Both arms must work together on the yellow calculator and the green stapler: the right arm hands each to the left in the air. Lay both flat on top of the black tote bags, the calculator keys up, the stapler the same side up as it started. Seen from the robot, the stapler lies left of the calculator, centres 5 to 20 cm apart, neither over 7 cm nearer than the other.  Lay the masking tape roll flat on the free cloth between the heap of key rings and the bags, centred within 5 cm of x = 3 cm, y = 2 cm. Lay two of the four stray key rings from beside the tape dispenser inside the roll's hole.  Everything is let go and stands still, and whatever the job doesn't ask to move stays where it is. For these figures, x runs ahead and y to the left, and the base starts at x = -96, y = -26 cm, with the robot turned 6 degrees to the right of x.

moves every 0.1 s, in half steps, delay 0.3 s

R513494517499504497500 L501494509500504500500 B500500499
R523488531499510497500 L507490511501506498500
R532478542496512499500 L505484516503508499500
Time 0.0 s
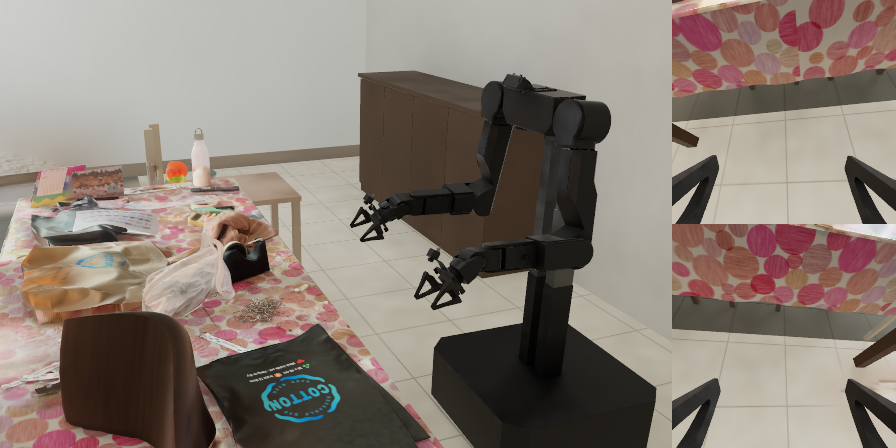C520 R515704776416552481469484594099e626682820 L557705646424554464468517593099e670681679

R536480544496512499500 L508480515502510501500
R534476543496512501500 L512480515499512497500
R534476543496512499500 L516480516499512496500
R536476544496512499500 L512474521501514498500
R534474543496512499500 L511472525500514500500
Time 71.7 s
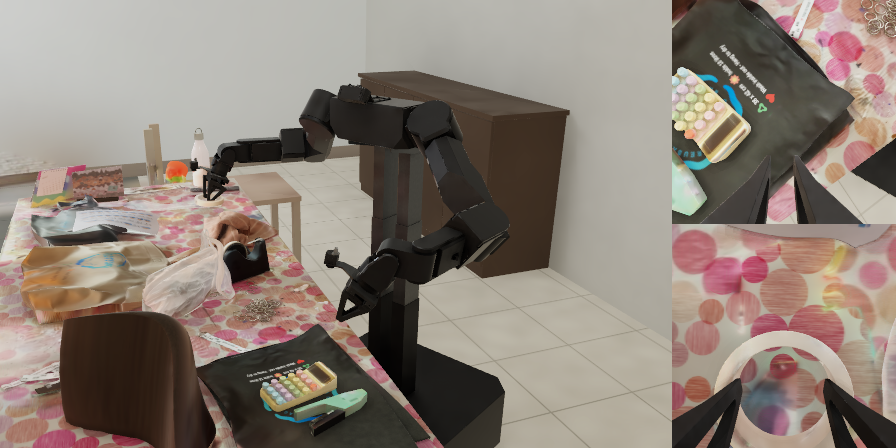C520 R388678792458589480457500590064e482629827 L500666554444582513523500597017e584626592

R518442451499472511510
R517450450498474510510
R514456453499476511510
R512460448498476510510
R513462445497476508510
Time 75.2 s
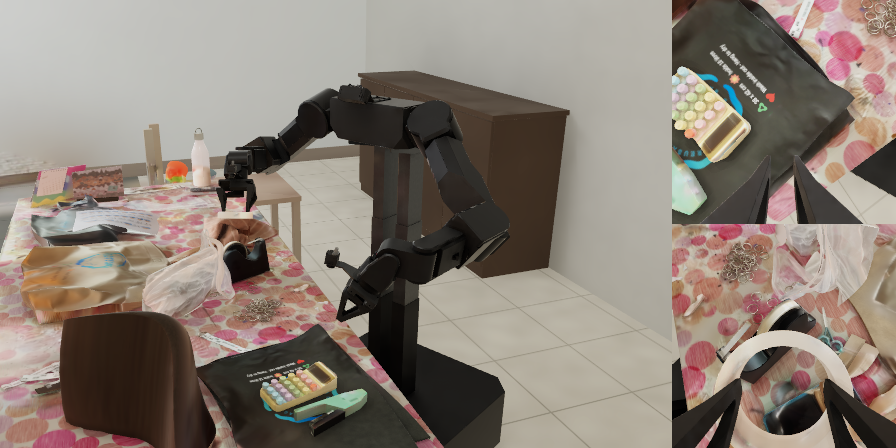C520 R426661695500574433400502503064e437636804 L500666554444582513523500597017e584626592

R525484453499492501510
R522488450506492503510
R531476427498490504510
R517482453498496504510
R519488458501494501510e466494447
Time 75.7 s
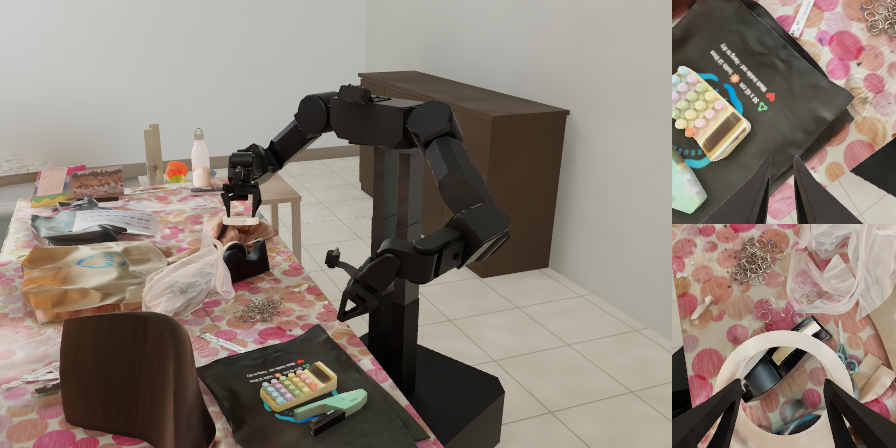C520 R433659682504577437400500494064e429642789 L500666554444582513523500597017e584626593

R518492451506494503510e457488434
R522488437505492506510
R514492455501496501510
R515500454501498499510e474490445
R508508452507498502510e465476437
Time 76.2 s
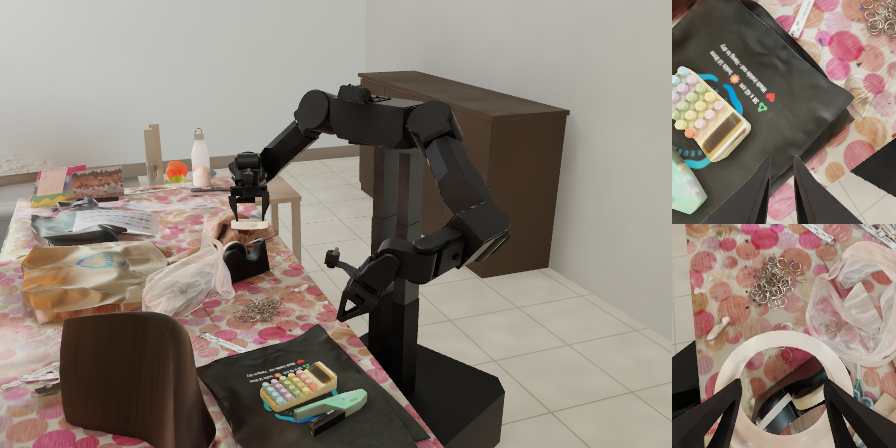C520 R441657669507580440401498486064e421647770 L500666554444582513523500597017e584626592

R512504441507494507510
R505504458504500502510
R514510455503500497510e482484447
R508516449507500502510e475472439
R509518441508496506510
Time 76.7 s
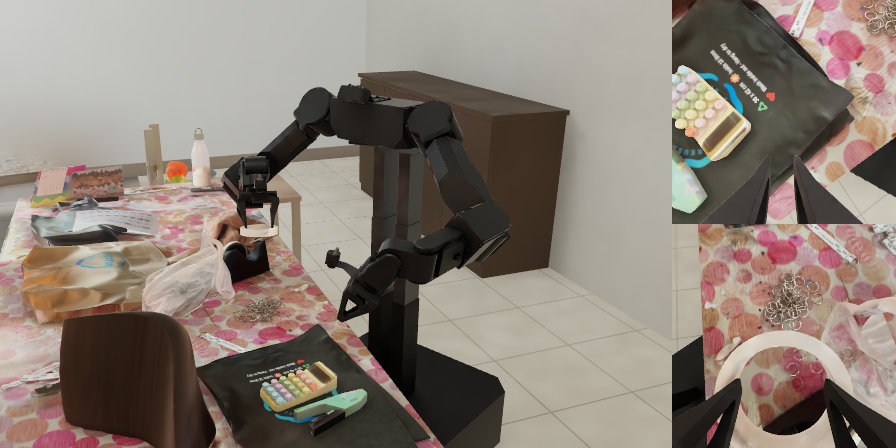C520 R450658656512581443402499479064e417648752 L500666554444582513523500597017e584626593

R508512455503500500510
R508518458504502499510e493484453
R505524452505502503510e487474447
R509526438507498505510
R509520457503500500510
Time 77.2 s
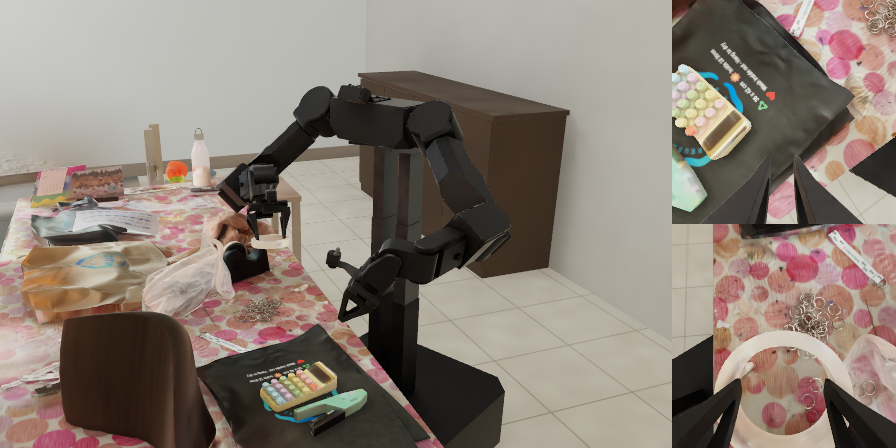C520 R457662645514584447403500475064e416647736 L501666554444582513522500597017e584626593

R502522458503502500510
R503528452504502502510e499478450
R513532437505502503510e504476432
R501520459505502503510
R501524459504502499510
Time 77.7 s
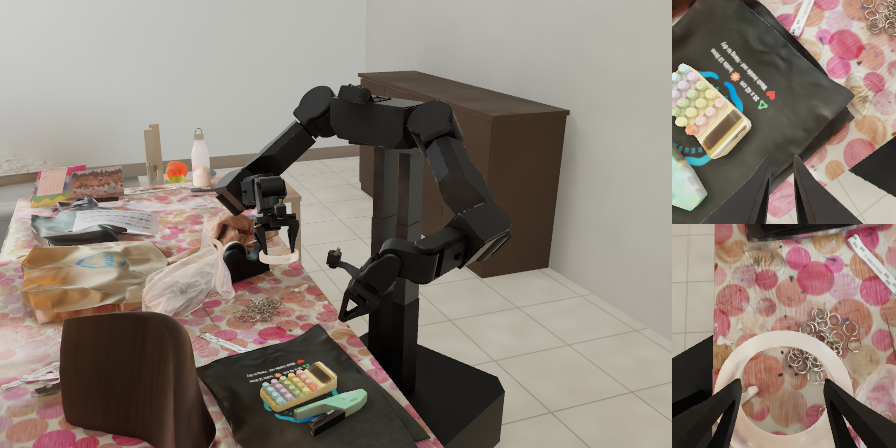C520 R464668633515585450405500470065e417645723 L500666554444582513523500597017e585626593

R503530452504502502510
R513534437507502502510e519486437
R507520456503502500510e508480455
R497520457504502502510
R500530452507502502510
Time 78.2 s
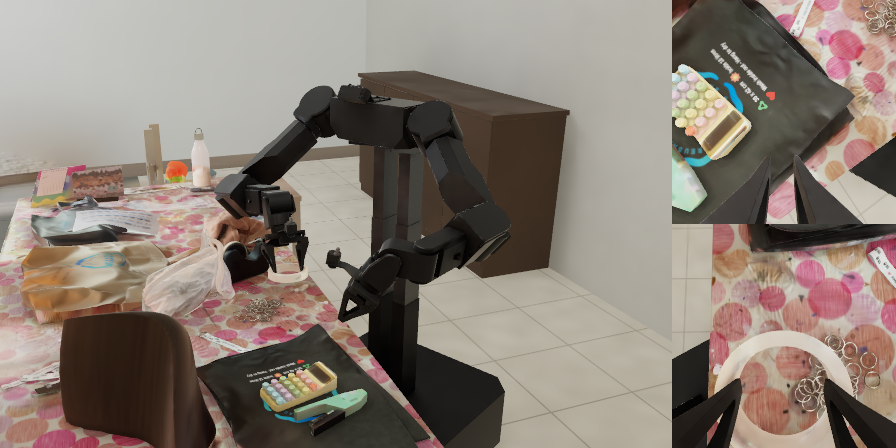C520 R472675622517587454406500466065e420643709 L500666554444582513523500597017e584626593

R512536436507502502510
R505520455503502500510
R497522457503504500510
R496530450504502502510
R506534441507502502510
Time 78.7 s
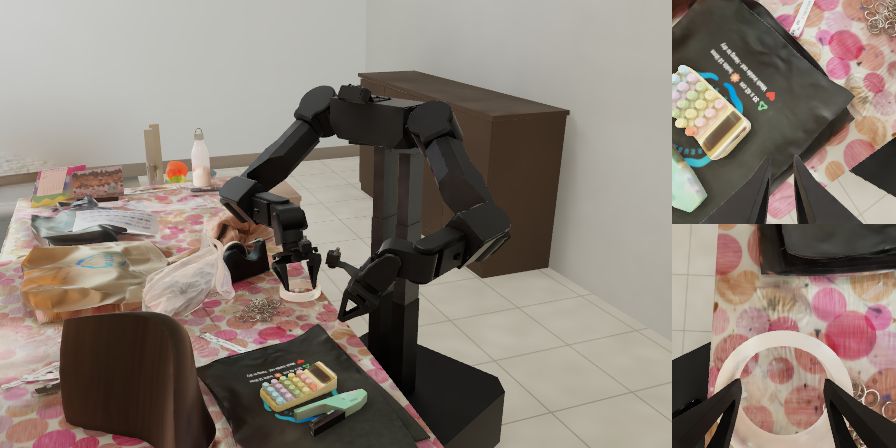C520 R479680610518589458408500462065e427641696 L500666554444582513523500597017e584626593

R505522455506504500510
R492526467503506500510
R483532475503506500510
R481530482504506502510
R484524485503506500510
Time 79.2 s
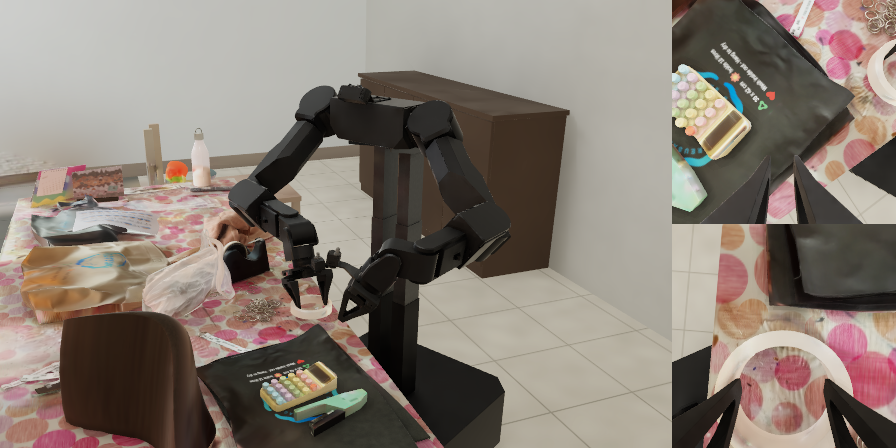C520 R485686600519590461409501458065e434640686 L501666554444582513522500597017e584626593

R484524491501506499510
R481524493501506499510
R482520498501506499510
R482518498501506499510
R485518498501504499510
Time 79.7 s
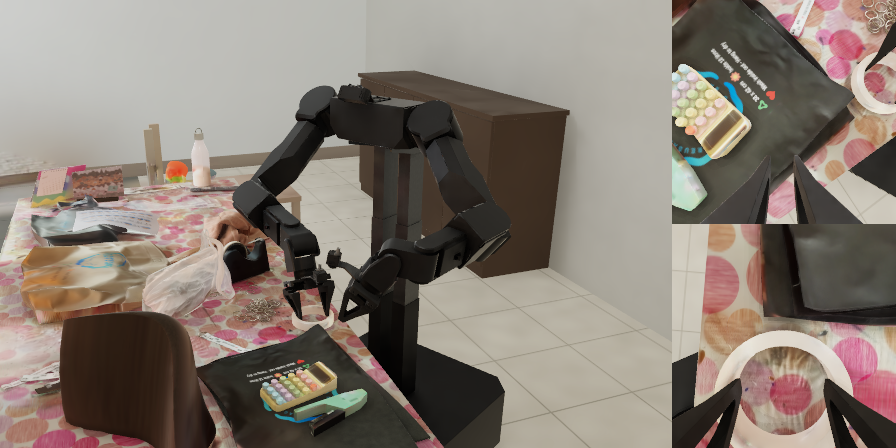C520 R485692597518591462409501458065e437640684 L501666554444582513522500597017e585626593

R485520498500506500510
R483522499500506500510
R486520502501504499510
R484518503504506499510
R486512502501506499510
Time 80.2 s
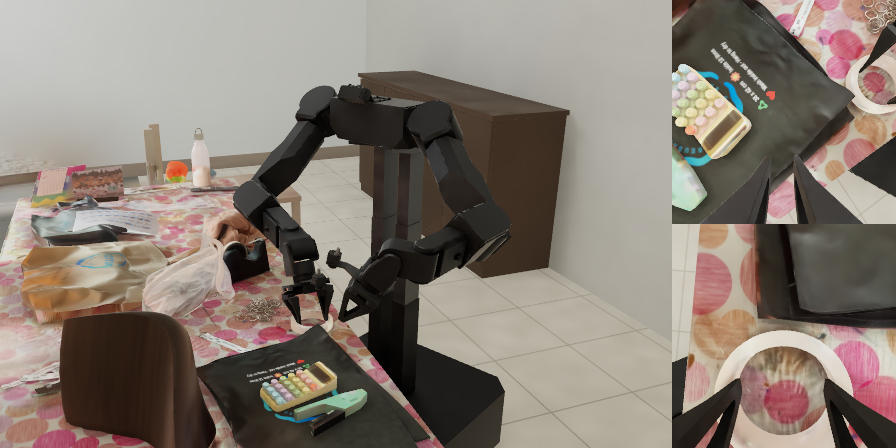C520 R484693596518590461409500458065e437640683 L501666554444582513522500597017e585626593

R487510501501506499483
R487510501501506499483
R487510501501506499488
R489508502
R490504501
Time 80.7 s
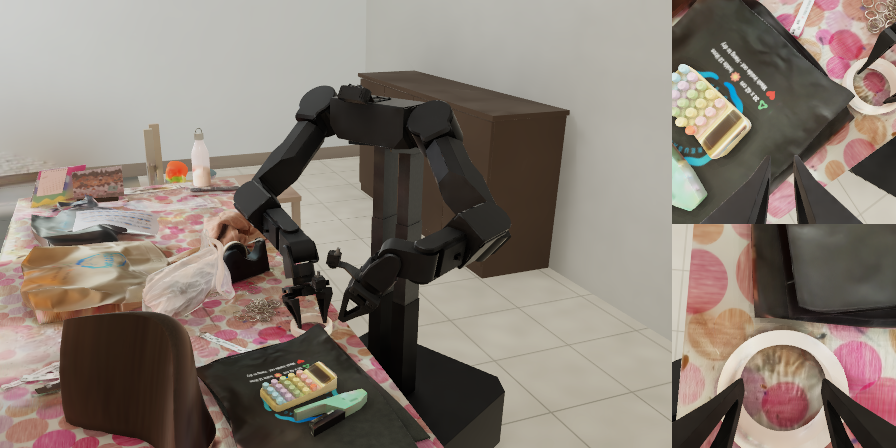C520 R484695597518591462409500458048e438641683 L501666554444582513522500597017e585626593

R500500500500500500500
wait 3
R500472500
R500442500
R495422512
R486418529493498498500
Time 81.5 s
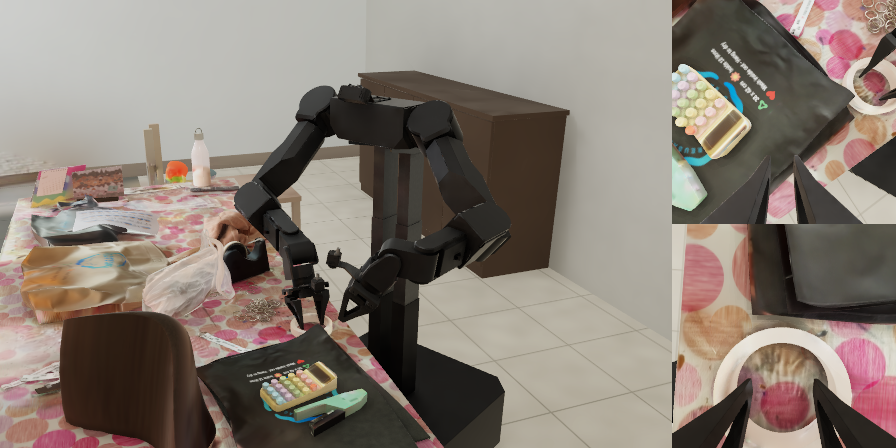C520 R483696598517592464408501460047e437641684 L501666554444582513522500597017e585626593

R468424539494500500500
R456438550 L495502512500502500500
R463440552496500501500 L487504525500506500500
R467442556 L482506534500508500500
R477456537 L490510528
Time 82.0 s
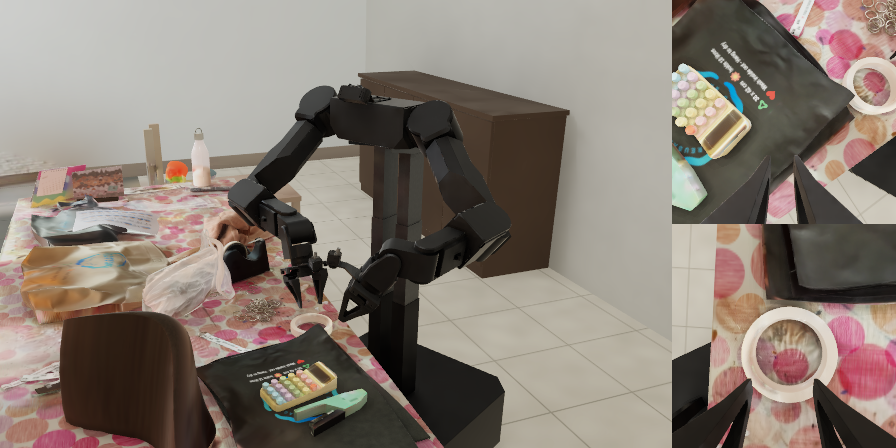C520 R481683605517592464408502461047e431639689 L500666554444582513522500597017e585626593

R475456538494500500500e456468532 L491514532501506499500
R469452549e450460537 L484512536501508499500
R456446561495500507500 L481514544503510500500
R471466545 L484512533501506501500
R484464542 L482514537501508501500
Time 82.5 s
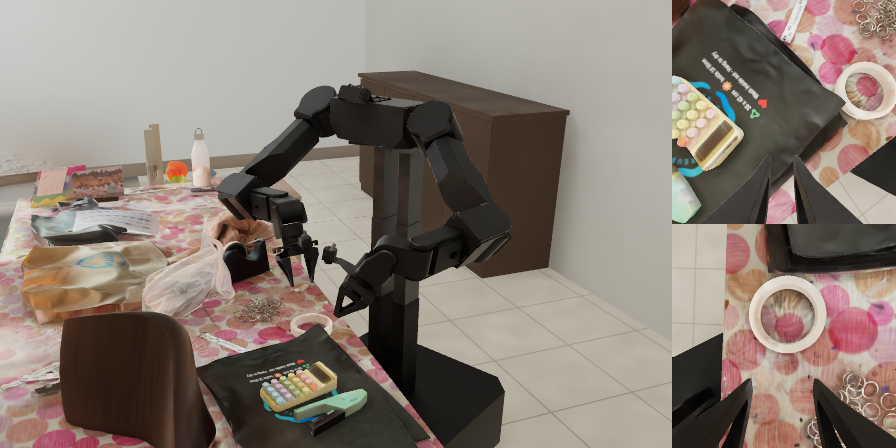C520 R476673616518591462408503462047e423637698 L498666559445582514526501596017e585627593

R477454550e457452539 L478512541503508500500
R461448562497502500500e445438552 L473514545503508500500
R461460543497500508500 L478514538503508500500
R478466547497498503500 L476516545503510500500
R481464557499500501500 L473514551501510501500
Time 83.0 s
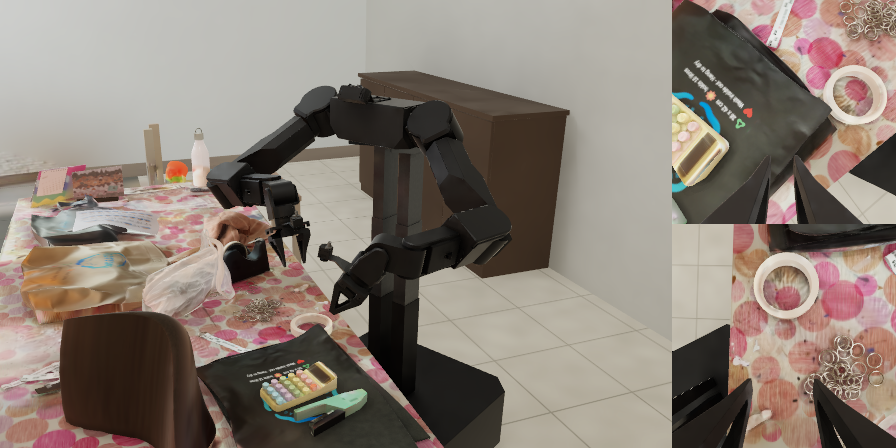C520 R469665627517591462407502464047e414630706 L495667564445582516529501596017e585629594

R473464554e465446545 L473516551501510501500
R471462545499502501500e465436542 L471516555503512500500
R469462546500500506500 L470516559501512499500
R472468555501504501500 L465518569503514500500
R467470556501508501500 L465520572501516501500
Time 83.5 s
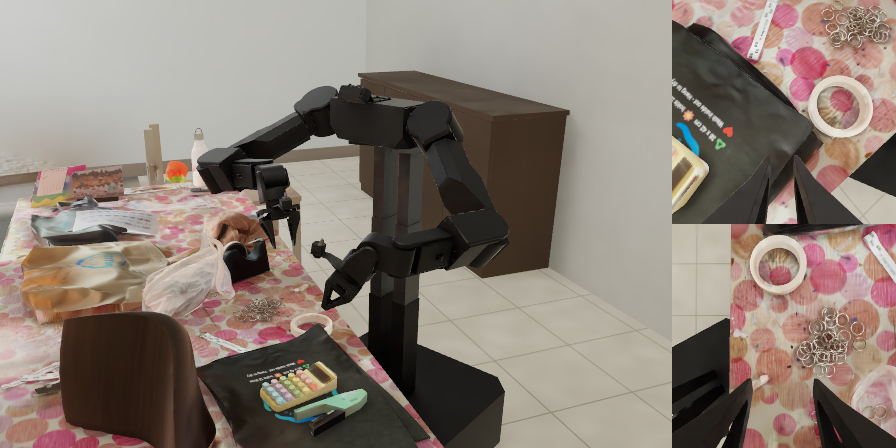C520 R464658637516591461406502466047e407622716 L491669572446582519535501594017e584632595

R467468553500510500500e476448554 L465518569501514501500
R467468553501512501500e477440553 L467516568503514500500
R459472556503514506500 L467516568503514500500
R467482556504514502500 L467518568503512500500
R466486558507518499500 L468518569500514500500
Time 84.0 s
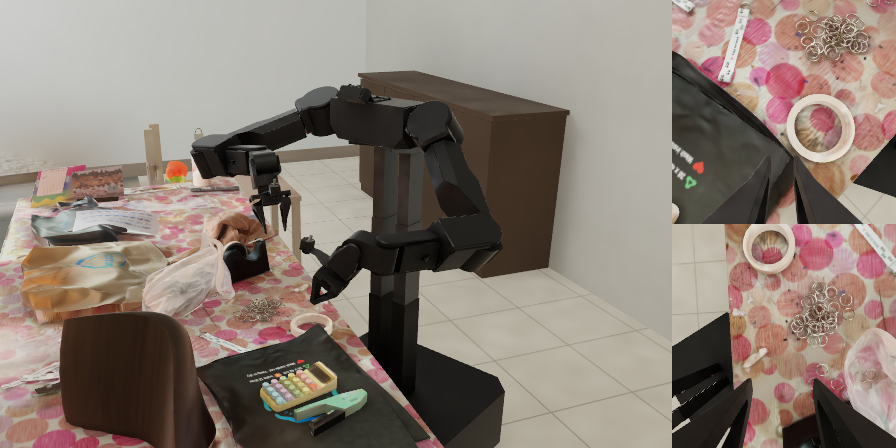C520 R457652648513592462404503474047e402613727 L484671584448582524543501590017e580636596

R463484555506520497500e488456556 L469518571500514500500
R462486553506522500500e491452556 L466516570503514500500
R453488556507524505500 L468516569503514500500
R463496555508524500500 L468516566503512500500
R462498556510528499500 L469516568501512501500
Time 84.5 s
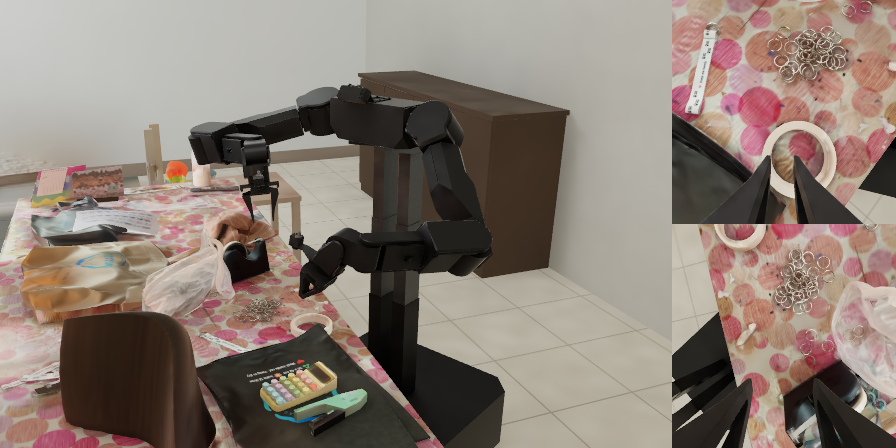C520 R447650659508594466400506493048e399606738 L477674597450582529551501586017e575640597

R463500552509528498500e499466547 L471518569501514501500
R463500552510528496500e500462545 L471516572503514500500
R455498554511530501500 L469514568503512500500
R458500552510530499500 L469514568501512501500
R462502553510530499500 L471516569501514501500
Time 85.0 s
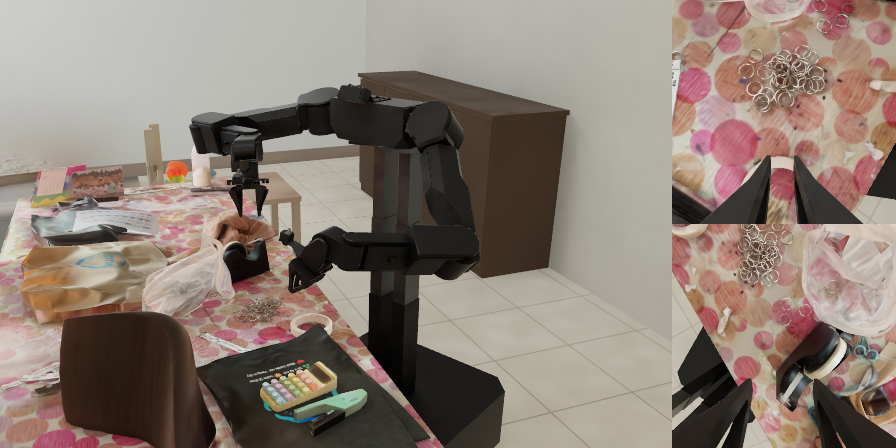C520 R438651670502596473402507518048e399601748 L471677610452582533558500582017e568644599

R462502553510530499500 L472514571503514500500
R465502553511530498500e506468540 L471514569503512500500
R462504553511530498500e505464539 L471514566503512500500
R452496548510530502500 L472514568503512500500
R452500551510534499500 L471514566500512500500
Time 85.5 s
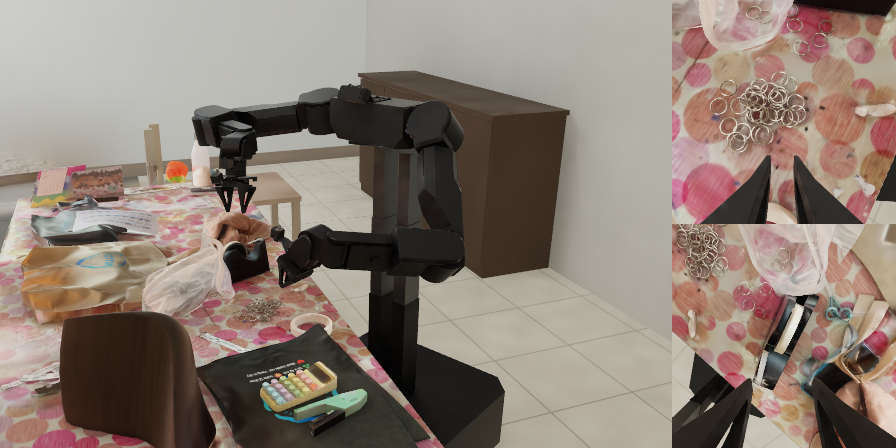C520 R428653681499599483411507546048e400597756 L464679622455581537564501577017e560648602

R452502551511534498500 L472514568503512500500
R451502550511534498500 L472516568503512500500
R451502547509534498500 L471520564503510500500
R452500546509534498500e510472532 L472522565503508500500
R467498532506522500500e507470520 L474524558504506499500
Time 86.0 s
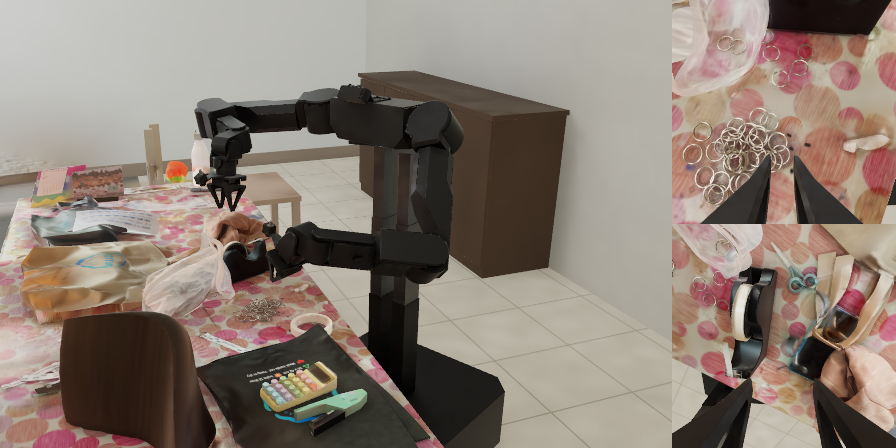C520 R419654692497600493426502567048e401592763 L457681635458581540571502570017e552651605

R477492513501508504500 L477528553504506499500e468514521
R491496508 L478530544
R492496510 L479528543
R492496510 L478526544
R492496510 L480530547
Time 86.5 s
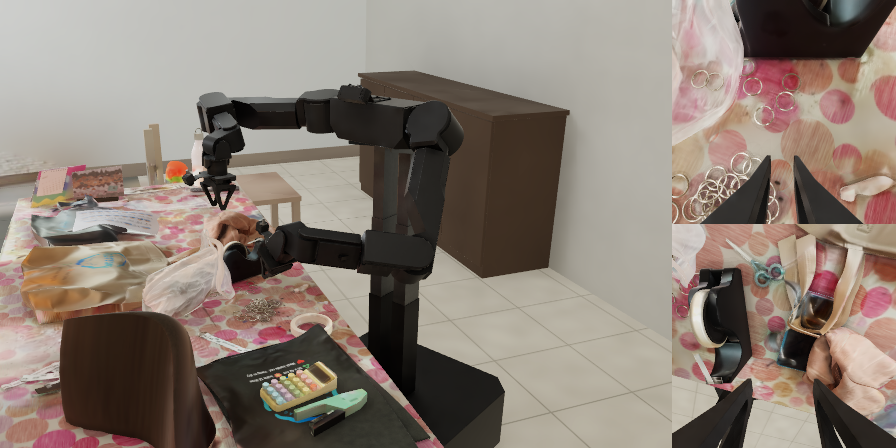C520 R414654697498600497436501577048e402589766 L451686646460581542575503567017e544654610

R493496507e503480503 L488522532
R497498503e501480499 L490520531
R496496501 L487520528
L487522533
L491518529
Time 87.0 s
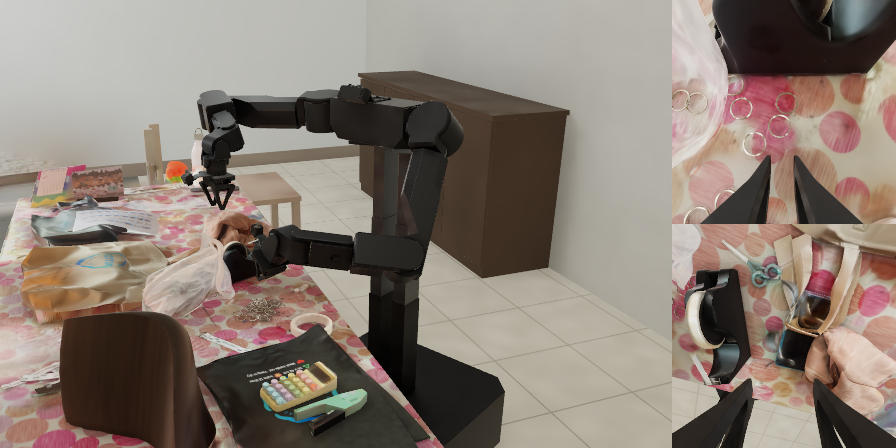C520 R413654698497600498437500578048e402588767 L447689652459581542575503567017e540657614

L494516524
L495516521
L493516525
L491516526
L491516526
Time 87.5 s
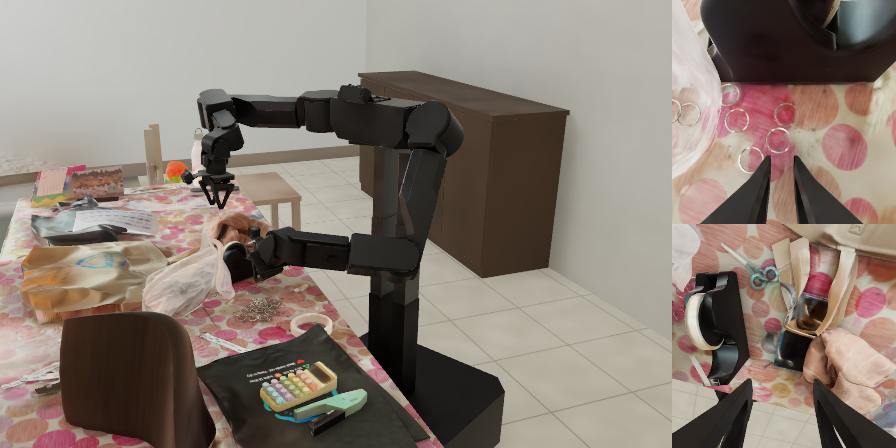C520 R413654698497600497437500578048e402587767 L445692655460581542575502567017e538658616

L493514522
Re500490497 L498510518
Re500490497 L499508514
L499508514
L499508514
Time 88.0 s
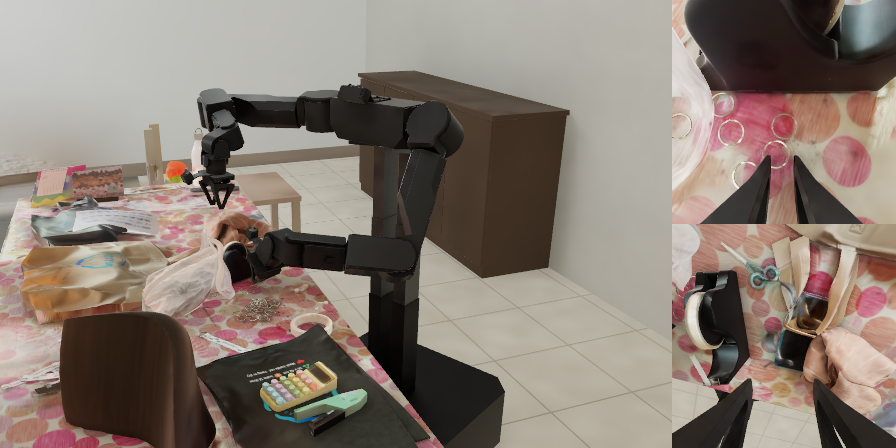C520 R413654698498600497437501578048e402586767 L444693657460581543575502566017e536659617

L499508514
L499506511
L500504506
hold
hold
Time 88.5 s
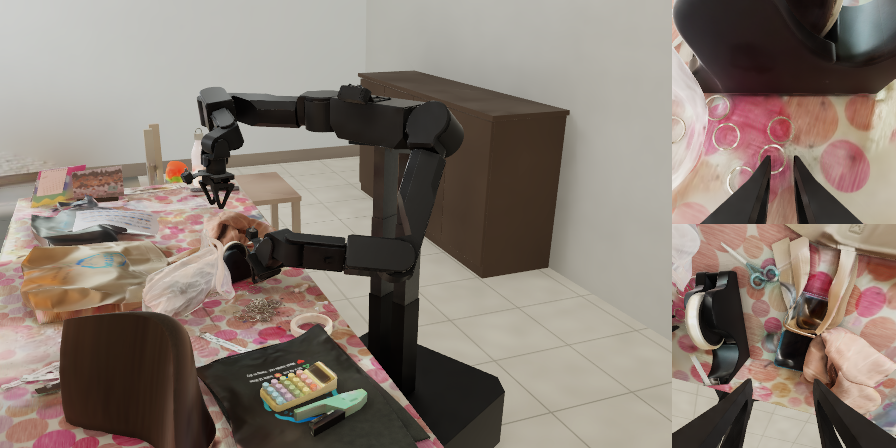C520 R413654698497600497437500578048e402585767 L444694659460581543575501566017e536659618

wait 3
L500506503
L500512503
L501512504500502497500
L501508501
L500504500
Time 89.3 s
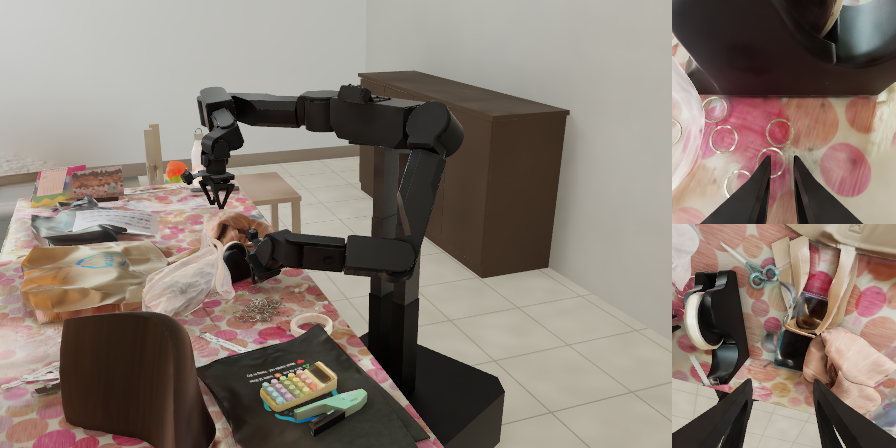C520 R413654698497600497437500578048e402585767 L443695659460581543575501566017e536659618

L499502499
L500504497
L500504497
L500504497
L501506499
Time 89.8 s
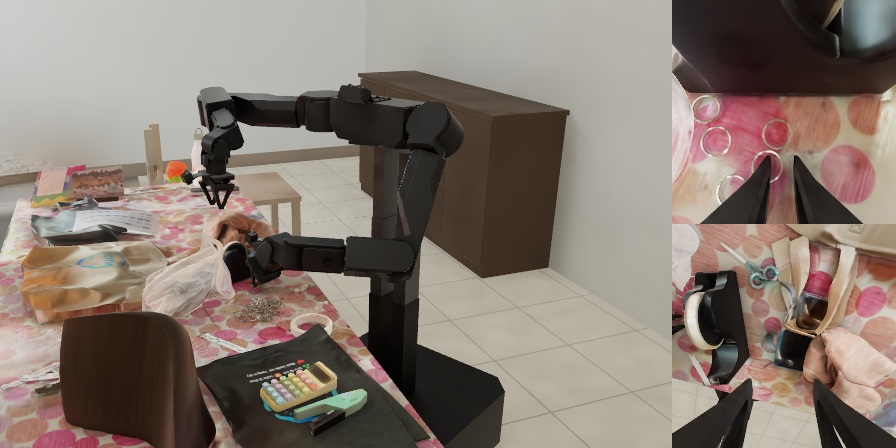C520 R413654698497600497437500578048e402585767 L443697660461581543575500566017e536660619

L500500500
hold
hold
hold
L500500503
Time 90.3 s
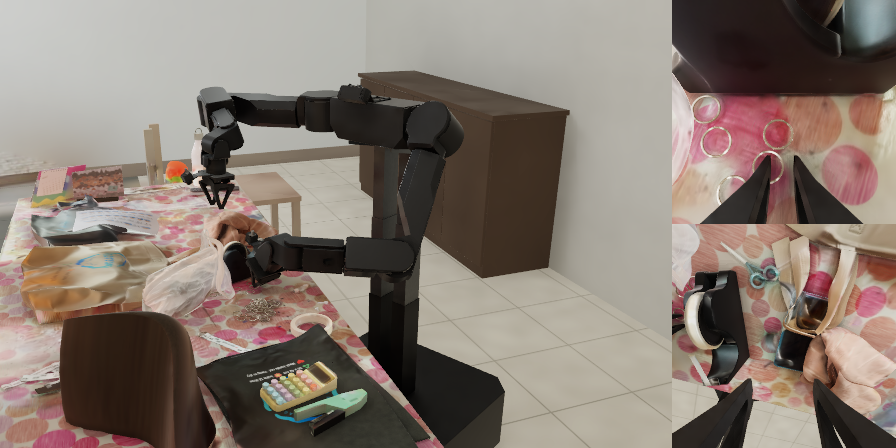C520 R413654698497600497437500578048e402585767 L443697660461581544575501566017e536660619

L499502501
L500502500501500501483
L500502500501500501483
L502504496500500500495
L502504496
L502504496
L502504496
L502488496
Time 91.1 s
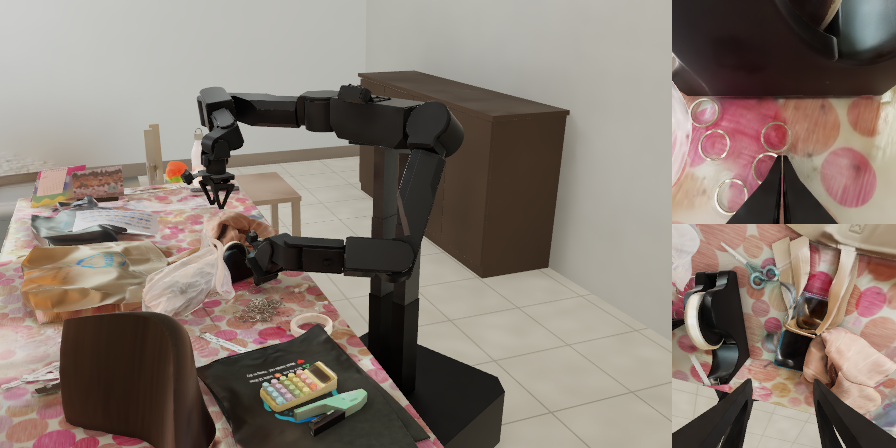C520 R413654698497600497437500578048e402585767 L443697660461580544575501566001e535660619

L502472496
L500446497
L499430496
L493440495498502507500
L491460492497502508500
L496480493
L497482494
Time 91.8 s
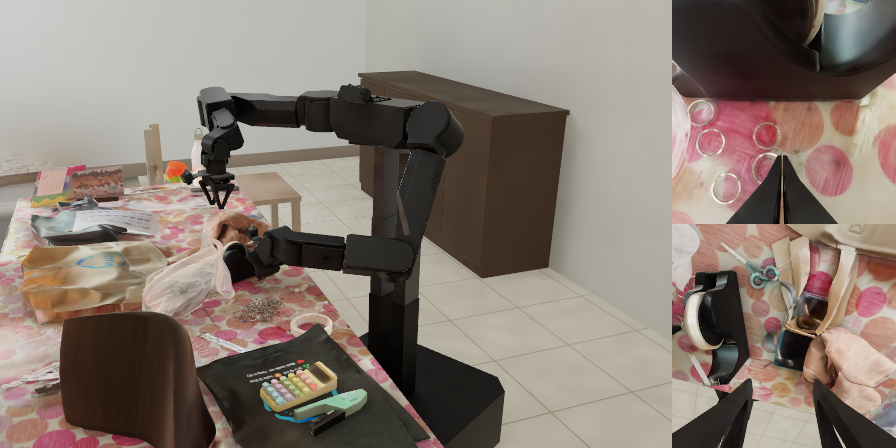C520 R413654698497600497437500578048e402585767 L444691661463582545575498566001e535659619

L497482494
L496482496
L497486494
L497490494
L500496494
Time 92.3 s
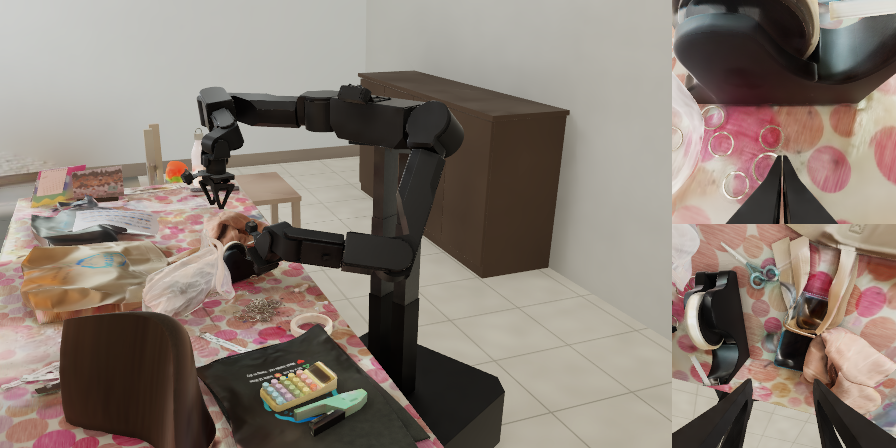C520 R413654698497600497437500578048e402585767 L444690661463581544576499565001e535659618

L500500494
L502502496
L502502496
L502502496
hold
